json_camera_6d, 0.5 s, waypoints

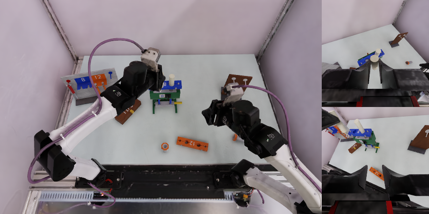R 193 15 796, -39 -49 78, 92 -15 37, 48. L -2 -123 818, 51 -54 68, 86 35 -37, 23. Camera 960, -1 -51 -86
{"right": {"position": [0.193, 0.015, 0.796], "rotation": [0.064, -0.861, -0.505, 0.919, -0.146, 0.366], "gripper": 0.048}, "left": {"position": [-0.002, -0.123, 0.818], "rotation": [0.036, -0.770, -0.637, 0.862, 0.346, -0.370], "gripper": 0.023}}

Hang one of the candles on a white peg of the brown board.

{"right": {"position": [0.178, 0.012, 0.791], "rotation": [-0.250, -0.610, -0.752, 0.872, -0.480, 0.100], "gripper": 0.048}, "left": {"position": [0.013, -0.066, 0.818], "rotation": [0.117, -0.969, -0.218, 0.768, 0.227, -0.599], "gripper": 0.000}}
